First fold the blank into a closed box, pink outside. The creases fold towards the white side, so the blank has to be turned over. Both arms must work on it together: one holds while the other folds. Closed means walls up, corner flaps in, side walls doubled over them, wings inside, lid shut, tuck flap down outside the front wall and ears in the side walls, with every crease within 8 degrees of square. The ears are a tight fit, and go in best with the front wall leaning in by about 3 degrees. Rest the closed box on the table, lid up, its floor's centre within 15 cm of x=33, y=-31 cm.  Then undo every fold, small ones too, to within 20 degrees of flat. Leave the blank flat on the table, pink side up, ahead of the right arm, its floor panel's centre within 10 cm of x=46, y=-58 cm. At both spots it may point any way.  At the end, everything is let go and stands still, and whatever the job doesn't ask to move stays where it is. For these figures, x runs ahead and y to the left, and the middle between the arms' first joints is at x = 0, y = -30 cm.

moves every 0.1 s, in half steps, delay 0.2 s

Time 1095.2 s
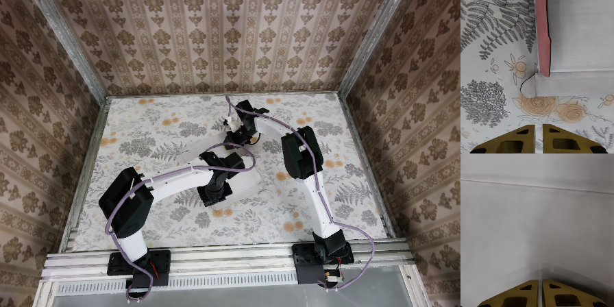C560 R497735390442581495570553548000 L488722327499600498592502539000

R524570481496502479500 L529506512
R524570481496502479500 L526504512
R524570481496502479500 L520500510
R524570481496502479500 L517496510
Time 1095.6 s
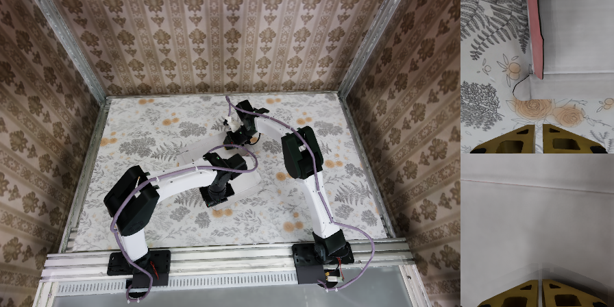C560 R497735390442581495570553548000 L489723328498600497592502539000

R526570482496502479500 L516494509
R524570481496502479500 L516494509
R524570481496502479500 L514496508
R524570481496502479500 L511498506
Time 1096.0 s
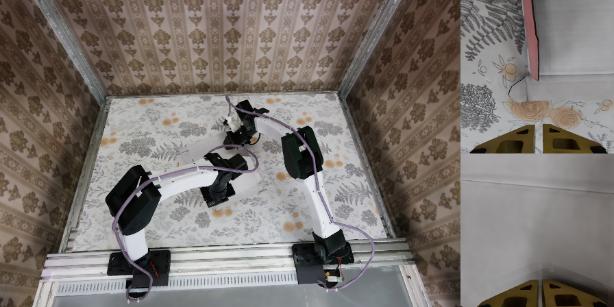C560 R497735390442581495570553548000 L490723328499600498592502540000

R524568481496502479500 L505500504
R524570481496502479500
R524570481496502479500
R524570481496502479500
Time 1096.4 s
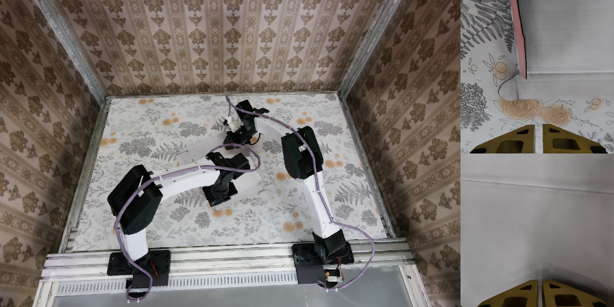C560 R497735390442581495570553548000 L492723329500600498591501541000

R524570481496502479500
R524570481496502479500
R524570481496502479500
R524570481496502479500 L488508499
R524570481496502479500 L479518494
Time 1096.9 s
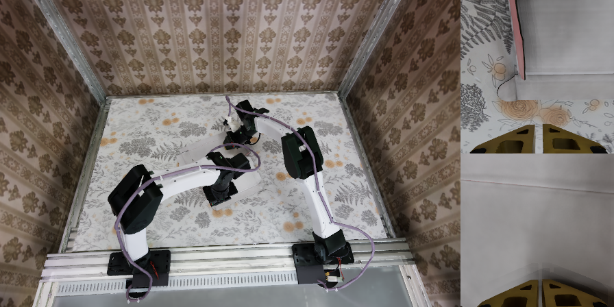C560 R497735390442581495570553548000 L492723329499600499591501541000

R524570481496502479500 L470526493
R524568481496502479500 L460532490
R524570481496502479500 L472518494
R524570481496502479500 L484502501
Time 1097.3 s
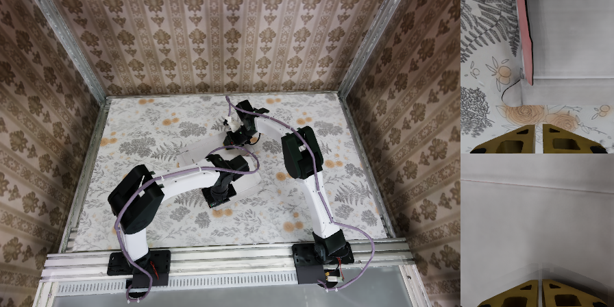C560 R497735390442581495570553548000 L490726328498600498591503541000

R526570482496502479500 L492502507503502492500
R524570481496502479500 L491512506503502492500
R524570481496502479500 L486522505
R524568481496502479500 L488526503
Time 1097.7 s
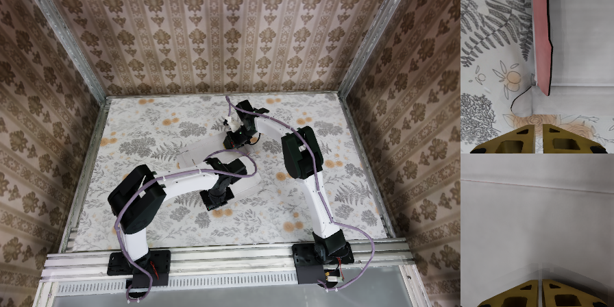C560 R497735390442581495570553548000 L488730327498600498591503542000

R524570481496502479500 L490518503
R526570482496502479500 L492512501
R526570482496502479500 L482508497
R524570481496502479500 L472510494
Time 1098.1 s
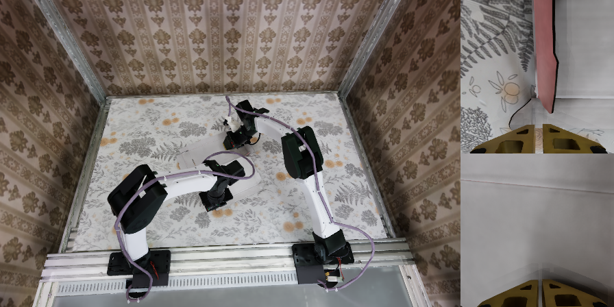C560 R497735390442581495570553548000 L488732328499600499591501542000

R524570481496502479500 L463510489
R524570481496502479500 L464504491
R524570481496502479500 L474494495
R524570481496502479500 L487494500504504495500
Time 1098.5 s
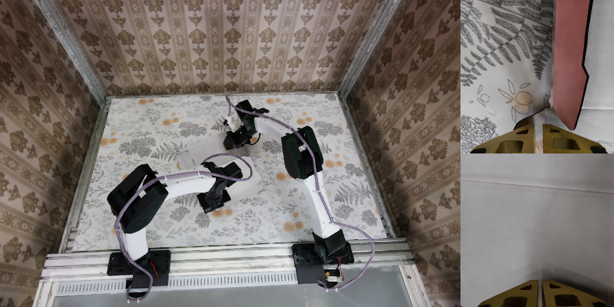C560 R497735390442581495570553548000 L485735326497600497591504542000

R524570481496502479500 L492498504504504495500
R524570481496502479500 L492502501504504495500
R524570481496502479500 L490508500
R524570481496502479500 L490512500
